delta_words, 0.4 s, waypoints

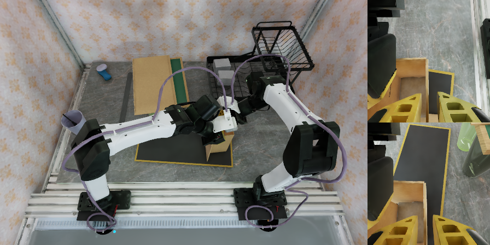R 146 679 397, -72 69 -8, -11 1 99, 17. L 143 679 329, 69 72 6, 10 -2 -99, 17. Camera 854, 0 87 49, 100 0 0

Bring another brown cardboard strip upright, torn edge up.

R right 8 up 48 tipaway 0 open 2 L left 5 up 46 away 4 tipaway 1 ccw 1 tipright 1 open 1
